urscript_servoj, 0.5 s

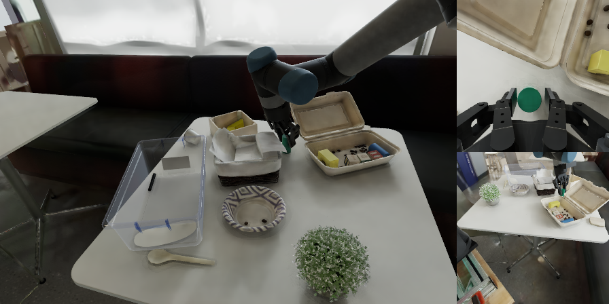R joints -202 -52 92 -131 -109 86, 639 -201 50, -11 -31 -95, -95 31 1, 38. Camera 265 469 517, 57 -61 -55, -76 -64 -8
servoj([-3.5274, -0.9074, 1.6005, -2.2824, -1.9019, 1.4951])
rq_move(141)

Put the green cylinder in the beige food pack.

servoj([-3.5264, -0.9093, 1.6026, -2.2889, -1.9071, 1.4921])
rq_move(255)
